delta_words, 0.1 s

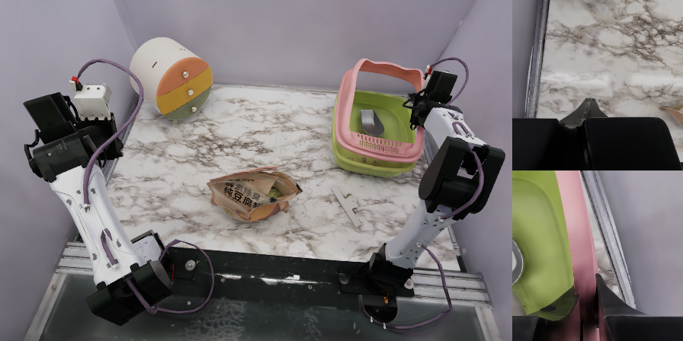R 551 667 632, 47 58 66, 88 -29 -37, 9. L -329 543 423, -1 58 81, 100 -2 2, 0. Camera 827, 1 84 54, 100 -1 0

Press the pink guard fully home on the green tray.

R left 2 down 26 near 10 tipnear 5 tipleft 1 close 9 L right 0
